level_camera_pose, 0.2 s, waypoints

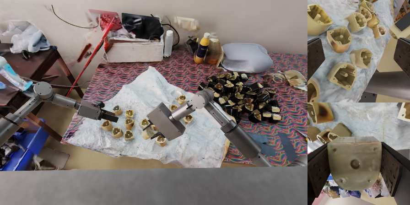R -17 642 291, -58 81 -2, 67 46 -58, 46. L -197 634 368, 83 56 -2, 41 -64 -65, 77. Base. Camera 758, 0 81 59, 100 0 0
R496661323442581498567546442046 L451659342583556498541436435077 B500500500

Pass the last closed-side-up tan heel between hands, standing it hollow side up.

R493659325431572497560555441001 L453658340588548499535434433078
